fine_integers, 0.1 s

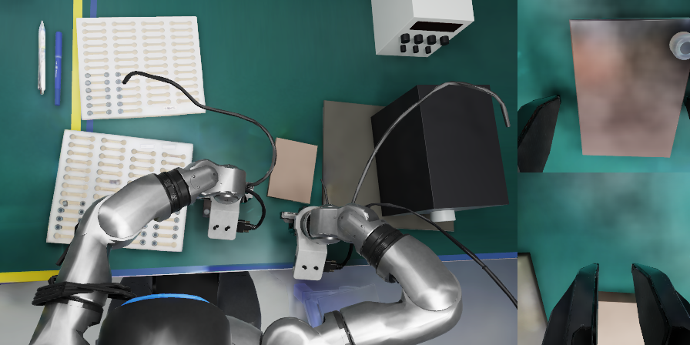R 171 -223 57, -1 0 -100, 12 99 0, 18. L 240 -81 13, -1 -1 -100, 12 99 -2, 72. Camera 143 -6 846, 17 -18 -97, -4 -98 17
17090,-22254,5747,-1883,-31291,23,1828,24029,-8147,1277,-1891,-31273,233,7158

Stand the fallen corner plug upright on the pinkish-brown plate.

17085,-22239,5745,-1867,-31281,30,1950,24032,-7793,1077,-1885,-31359,-14,7300
